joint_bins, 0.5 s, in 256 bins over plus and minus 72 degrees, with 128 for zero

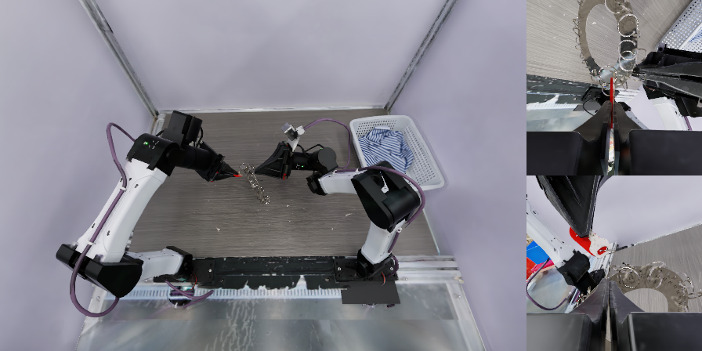R joints 31 106 49 86 -60 54, 260 42 241, -8 97 24, 87 19 -46, 2. L joints -23 74 85 -70 17 -73, 231 118 276, 33 -46 -82, 60 -56 56, 3. Camera -112 15 856, 49 2 -87, 0 -100 -3

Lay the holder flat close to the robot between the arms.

135 107 120 99 141 94 0 135 134 137 123 131 150 0
